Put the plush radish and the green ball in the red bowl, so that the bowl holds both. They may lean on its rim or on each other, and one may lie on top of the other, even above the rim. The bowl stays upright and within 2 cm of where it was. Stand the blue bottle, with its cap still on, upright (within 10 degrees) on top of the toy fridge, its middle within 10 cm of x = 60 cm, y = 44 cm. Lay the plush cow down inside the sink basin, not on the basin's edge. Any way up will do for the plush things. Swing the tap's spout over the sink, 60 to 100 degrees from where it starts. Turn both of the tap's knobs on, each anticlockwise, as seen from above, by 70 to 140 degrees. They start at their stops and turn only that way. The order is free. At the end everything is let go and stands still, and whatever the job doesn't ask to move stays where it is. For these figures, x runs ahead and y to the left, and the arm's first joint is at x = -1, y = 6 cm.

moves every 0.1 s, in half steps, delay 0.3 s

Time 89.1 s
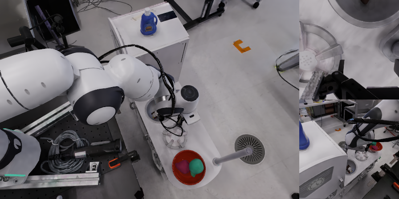C565 R543752340506600507535491593080e459607311

R533506519504498493500
R527504525504496493500
R519504528504496493500
R513504523503498495500
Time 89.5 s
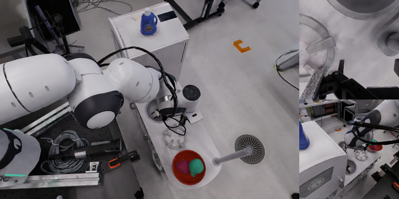C565 R547752342509599508534489594080e459611310

R506504521
R503504518
R502502514
R503482503e514472498
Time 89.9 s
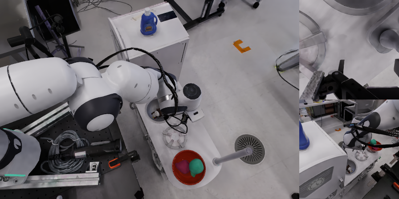C565 R550752345511599509532487594080e457614309

R506462494e525442499
R500422485506496500500
R489386478512490505500
R464356478520478511500
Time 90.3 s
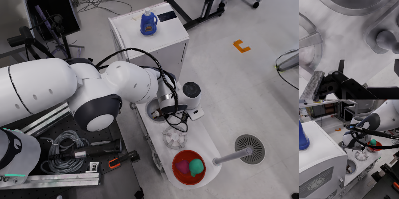C565 R550752346512599509531488594080e458614309

R439338479526466515500
R436372488521470513507
R426394491518472511507
R424414496516474510505
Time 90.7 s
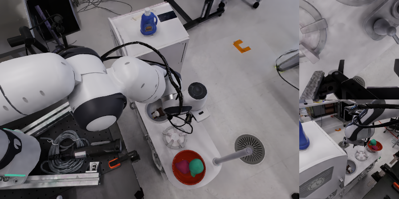C565 R553740342510598514528484595080e463601306

R434440502511480507500
R453456502507486504500
R465468502504490501500
R474476504504490501500
